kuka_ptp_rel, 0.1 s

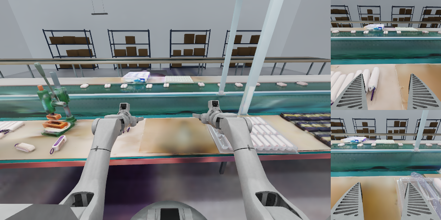R joints -67 0 1 -103 0 -54 1, 519 -231 138, 91 1 -41, 1 -100 -1, 119. L joints 67 -1 -1 -101 1 55 -1, 516 230 117, 89 0 -45, 0 -100 1, 119. Base. Camera -242 23 571, 89 -1 -46, -1 -100 0

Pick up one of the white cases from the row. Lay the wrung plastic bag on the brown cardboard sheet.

SET_base({forward 4.8, left 0.5, turn_left 0.00})
